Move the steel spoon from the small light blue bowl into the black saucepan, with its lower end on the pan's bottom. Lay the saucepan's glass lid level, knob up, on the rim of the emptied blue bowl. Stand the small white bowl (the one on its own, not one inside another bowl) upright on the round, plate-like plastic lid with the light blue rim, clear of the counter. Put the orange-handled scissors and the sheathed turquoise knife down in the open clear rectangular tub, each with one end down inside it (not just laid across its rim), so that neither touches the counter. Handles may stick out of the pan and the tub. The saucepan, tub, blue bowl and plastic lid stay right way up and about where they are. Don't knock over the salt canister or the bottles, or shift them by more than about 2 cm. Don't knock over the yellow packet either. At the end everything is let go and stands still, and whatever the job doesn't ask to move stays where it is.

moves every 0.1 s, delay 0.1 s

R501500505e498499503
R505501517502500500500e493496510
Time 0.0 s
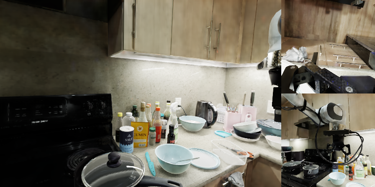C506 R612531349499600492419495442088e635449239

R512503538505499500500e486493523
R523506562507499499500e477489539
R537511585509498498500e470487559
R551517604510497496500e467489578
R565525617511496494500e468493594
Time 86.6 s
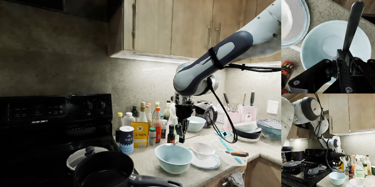C506 R549570396500600499442500419009e603460299

R469489480
R463486475
R462483471
R463483469
R475486476
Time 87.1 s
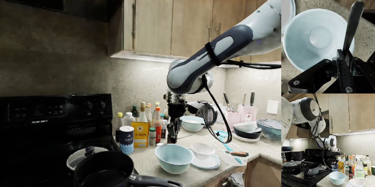C506 R535566389498600500444499417009e601459296

R476487476500502498491
R475487475
R470486472500502498491
R477488477500502497491
R475487476500502497491
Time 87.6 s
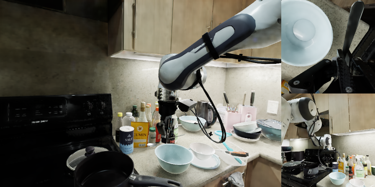C506 R524563380498600500445499417009e599458293

R474487476500503497491
R469486475500503497491
R476488481500502497491
R474488480500502497491
R473488479500502497491
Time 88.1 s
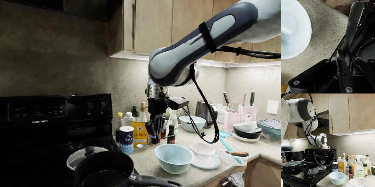C506 R513559371497600499445498416009e596457291

R472489480501503496491
R468489477501502496491
R465490477501502496491
R472493484501502496491
R471495485501502496491
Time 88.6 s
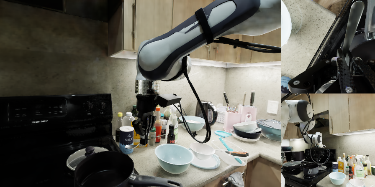C506 R501555361496600499446497416009e594458289

R469497485502502496491
R470498486502502496491
R465499483502502495491
R463500481502502495491
R461501480502502496491
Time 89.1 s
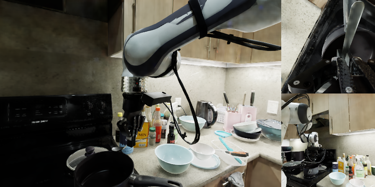C506 R490553353497600498446497416009e590459289

R465513484502502496491
R471523488502503496491
R480534496502503496491
R486540502502503496491
R489542506503502497491
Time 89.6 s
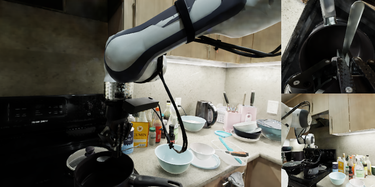C506 R481562345499600497446497416009e584464291

R492541508503502498491
R493530507504502498491
R495525506504502498491
R497521505504502498491
R497519505504502498491
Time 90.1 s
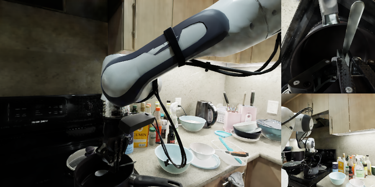C506 R480572346499600496446496416009e581467294

R498519505504502498491
R498515505504502498491
R499514505505502498491
R499514505505502498491
R499514505505502498491
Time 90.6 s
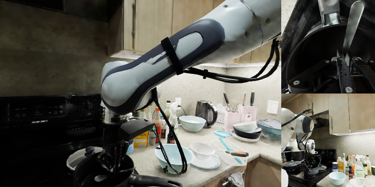C506 R479576346499600496446496416009e580469295

R499514505504502498491
R499515505504502498491
R499515505504502498491
R499512505504502498491
R499509505505502498491
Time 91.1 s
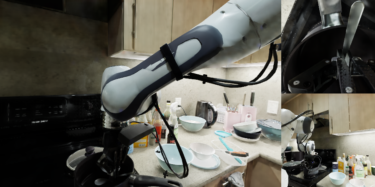C506 R479579346499600496446496416009e579469296

R499507505505502498491
R499505505505502498491
R499505504504502498491
R499505504504502498491
R499505503504502498491
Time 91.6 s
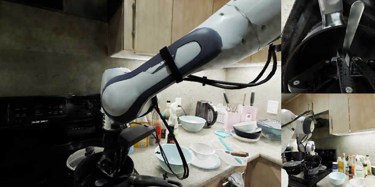C506 R479580347500600498445498417009e579470296

R499504502
R499502502
hold
R500499502
hold
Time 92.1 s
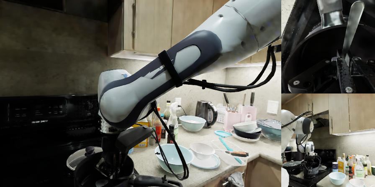C506 R479581347501600500444501417009e578470295

hold
hold
hold
R499499500499499500521
R499499500499499500521
R496477505500500502521
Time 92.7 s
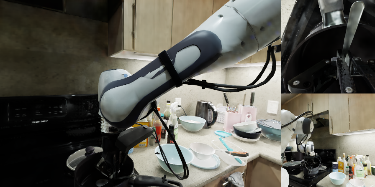C506 R479580347500600501444501417022e578470295

R493456509501500503512
R485443521503501506500
R481437530505501508500
R479447534505501509500
R480461534505501509500
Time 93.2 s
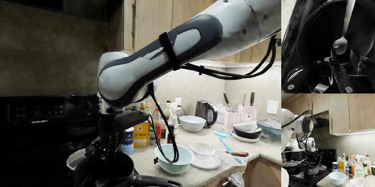C506 R471563356491599508442501419030e579469295

R480472534504500508500
R484484525503499506500
R479490528504499507500
R475494532505499509500
R470494538506499510500
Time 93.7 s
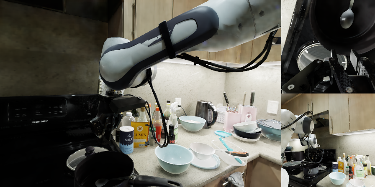C506 R465554367482597514439500420030e578471296

R477497531505499508500
R475501533506499508500
R473504536507499509500
R471506539507499509500
R475506532506499507500
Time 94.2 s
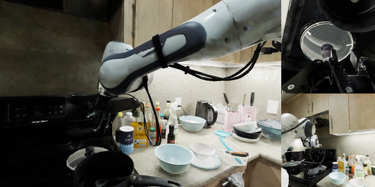C506 R457553379472593522438500422030e575476300

R477508529505499507500
R478508525505499506500
R480507523505499506500
R483507520505499505500
R485506517504499504500
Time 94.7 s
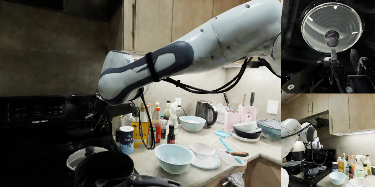C506 R451557388465590527437499422030e572483304

R487505514504499503500
R488503513503499503500
R488503512503499503500
R489503512503499503500
R489503512503499502500
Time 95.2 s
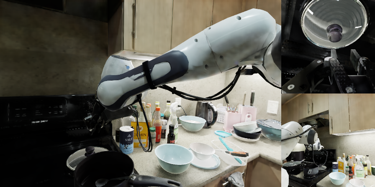C506 R449558391463588529437499423030e570487305

R491502509503499502500
R493501507503499501500
R494500505
R496500504
R496499503
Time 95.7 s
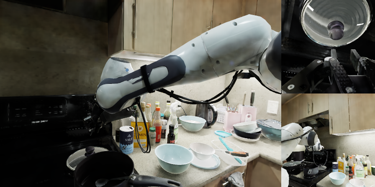C506 R447559393462587530437499423030e569489306

R497500503
R497500503
R498501502
R499501502
R499500501
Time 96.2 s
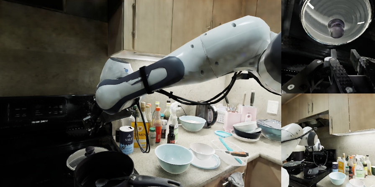C506 R447559394462587531437500422030e569489306

hold
hold
hold
hold
hold
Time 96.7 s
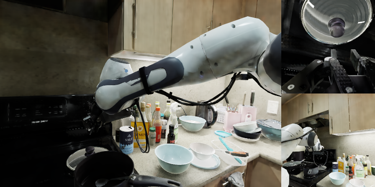C506 R446559394461587532437501422030e568490306

R497514503501500502534
R493528506502500503534
R491536508503500504531
R490542508503500504522
R490539508502501504513
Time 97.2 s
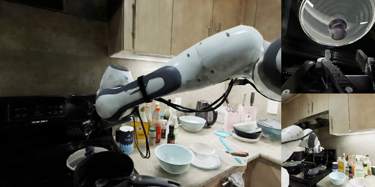C506 R444567396459585533438501422059e567494307

R492527506501501503505
R492520506
R493516506
R493514506
R494512506
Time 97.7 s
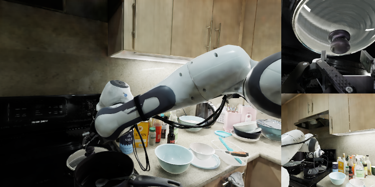C506 R442578397457584534438500421064e564502309

R495511506
R496510506
R496509505
R496508505
R496508505
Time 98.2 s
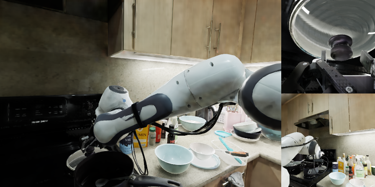C506 R441582398457584534438500422064e563506310

R496507504
R497505504
R498502504
R499500503
R500499503
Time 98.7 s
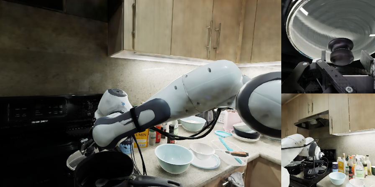C506 R440584398457584534438500422064e562508310

R500499503
R500499502
hold
hold
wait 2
R500500501500501500460
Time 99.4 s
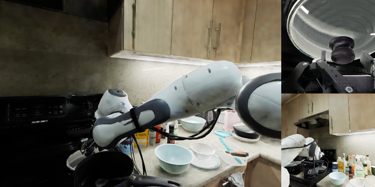C506 R440584399457583535438500422062e562509310

R500500500500501500460
R500500500500501500460
R500500500500501500460
R500500500500501500460
R500500499500500500465
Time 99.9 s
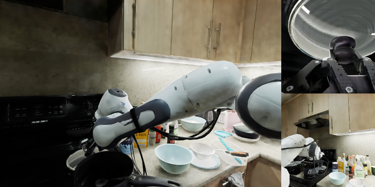C506 R440583399457583535437500422035e562509310

R500500499500500500465
R500500499500500500465
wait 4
R500482499
R500463499
R500445500
R501430500
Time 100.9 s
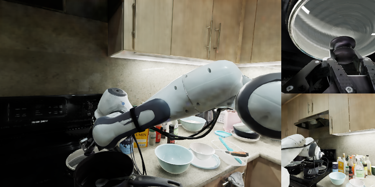C506 R439580399456582536437500422035e563507309

R503423499
R504422497
R504443495
R504465494497499499490
R503484494497499499490
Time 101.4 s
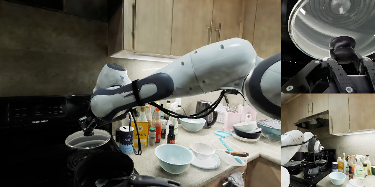C506 R439557401457582538436502423035e564500308

R503494494497499500490
R502495494497499500490
R502494495497499500490
R502494495497499500490
R502494496497498500490
